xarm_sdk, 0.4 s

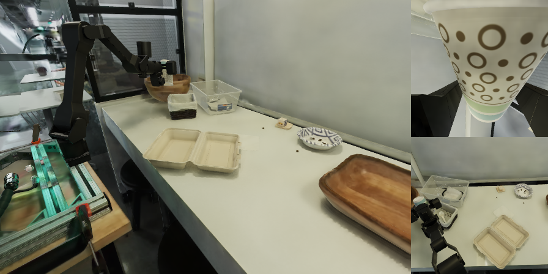R 527 263 235, 88 44 -18, -45 89 -4, 66. Camera -60 -685 392, 59 67 -45, 74 -67 -3
arm.set_servo_cartesian([526.8, 262.8, 235.2, -166.9, 79.1, -140.2])
arm.set_gripper_position(650)

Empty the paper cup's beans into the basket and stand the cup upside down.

arm.set_servo_cartesian([500.5, 272.2, 258.6, -167.0, 79.1, -138.3])
arm.set_gripper_position(645)
